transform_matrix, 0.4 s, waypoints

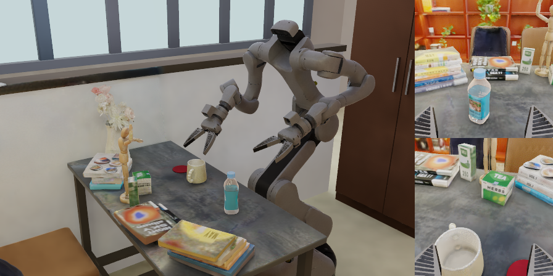R 454 -94 132, 76 16 -63, 21 -98 0, 119. L 340 268 199, 93 1 -37, 2 -100 0, 119. Camera 1450 1490 868, -52 -78 -34, -83 56 0
right matrix: 0.614 0.206 0.762 0.454 0.129 -0.979 0.160 -0.094 0.779 0.000 -0.627 0.132; gripper: 0.119
left matrix: 0.367 0.015 0.930 0.340 0.009 -1.000 0.013 0.268 0.930 0.004 -0.367 0.199; gripper: 0.119

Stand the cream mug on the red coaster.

right matrix: 0.584 0.282 0.761 0.414 0.170 -0.959 0.226 -0.074 0.793 -0.003 -0.609 0.118; gripper: 0.120
